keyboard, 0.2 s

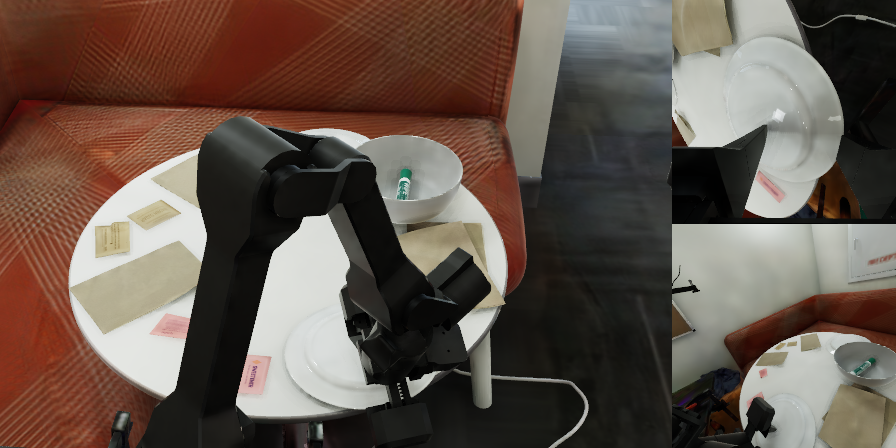R 43 778 702, -12 88 47, 22 48 -85, 62. Camera 790, 0 62 79, 100 0 0

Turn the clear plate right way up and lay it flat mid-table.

> d1 r7 s4 l1 x41
